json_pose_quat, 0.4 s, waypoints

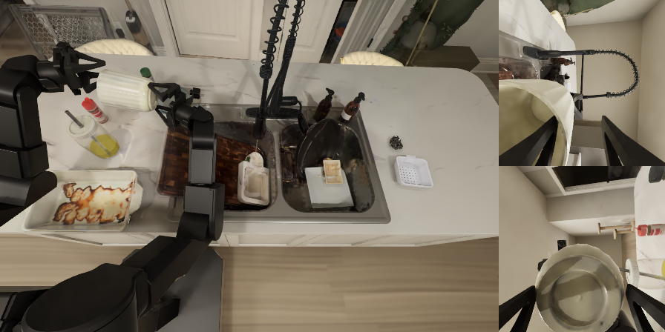R 666 -138 280, 43 89 16, 0 17 -98, 92. L 680 -27 363, 32 -94 -15, -2 -16 99, 45. Base. Camera 190 -409 792, 44 -3 -90, 0 -100 4
{"right": {"position": [0.666, -0.138, 0.280], "rotation": [0.747, -0.627, 0.172, -0.141], "gripper": 0.092}, "left": {"position": [0.680, -0.027, 0.363], "rotation": [0.640, 0.751, 0.097, 0.130], "gripper": 0.045}, "base": [0.000, 0.000, 0.000]}

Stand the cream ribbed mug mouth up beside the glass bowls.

{"right": {"position": [0.667, -0.138, 0.280], "gripper": 0.051}, "left": {"position": [0.680, -0.038, 0.361], "rotation": [0.640, 0.751, 0.097, 0.129], "gripper": 0.044}}
